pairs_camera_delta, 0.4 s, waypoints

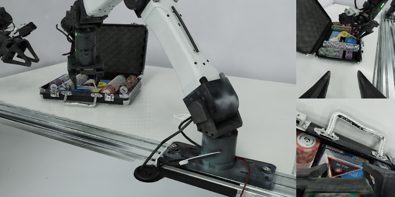R -199 -47 946, -13 77 63, -96 7 -28, 59. L -392 -127 996, 81 56 14, -6 32 -94, 62. Camera 318, 1 -95 -32

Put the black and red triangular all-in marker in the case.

R: position x=+4 y=+15 z=-2 rotation rx=-1.3 ry=+0.4 rz=-1.2 grip=+15 | L: position x=+0 y=+0 z=+0 grip=+1
